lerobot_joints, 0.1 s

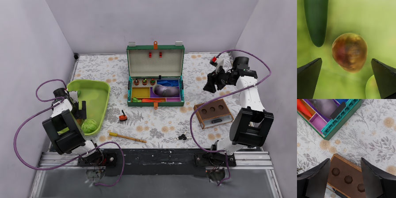R joints -13 85 71 -47 -44 -42, 344 -281 191, 49 59 -64, 69 -71 -12, 54. L joints 31 82 44 -31 -1 23, 220 460 46, 30 21 -93, 18 -97 -16, 92. Camera -209 11 972, 51 3 -86, 1 -100 -3
{"right_j1.pos": -13.3, "right_j2.pos": 85.4, "right_j3.pos": 71.3, "right_j4.pos": -46.8, "right_j5.pos": -44.1, "right_j6.pos": -41.8, "right_grip.pos": 58, "left_j1.pos": 31.3, "left_j2.pos": 82.1, "left_j3.pos": 43.8, "left_j4.pos": -30.8, "left_j5.pos": -1.5, "left_j6.pos": 22.9, "left_grip.pos": 98}

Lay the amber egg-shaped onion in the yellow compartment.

{"right_j1.pos": -13.3, "right_j2.pos": 85.4, "right_j3.pos": 71.3, "right_j4.pos": -46.8, "right_j5.pos": -44.1, "right_j6.pos": -41.8, "right_grip.pos": 58, "left_j1.pos": 30.4, "left_j2.pos": 84.0, "left_j3.pos": 43.1, "left_j4.pos": -27.8, "left_j5.pos": -1.8, "left_j6.pos": 24.2, "left_grip.pos": 98}
